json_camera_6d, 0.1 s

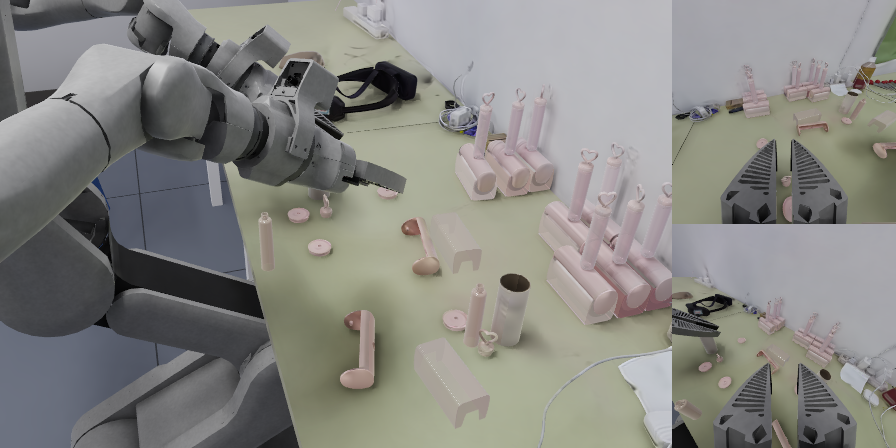R 57 -57 862, 61 15 78, 75 20 -63, 47. L -5 -145 1129, 81 51 29, -8 58 -81, 25. Camera 677, 0 -82 -57
{"right": {"position": [0.057, -0.057, 0.862], "rotation": [0.249, -0.968, -0.009, 0.754, 0.200, -0.626], "gripper": 0.047}, "left": {"position": [-0.005, -0.145, 1.129], "rotation": [0.579, -0.637, -0.510, -0.078, 0.579, -0.811], "gripper": 0.025}}

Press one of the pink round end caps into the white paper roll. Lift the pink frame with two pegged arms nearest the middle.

{"right": {"position": [0.057, -0.055, 0.872], "rotation": [0.245, -0.970, -0.007, 0.766, 0.198, -0.612], "gripper": 0.048}, "left": {"position": [0.001, -0.142, 1.130], "rotation": [0.584, -0.632, -0.510, -0.077, 0.582, -0.810], "gripper": 0.025}}
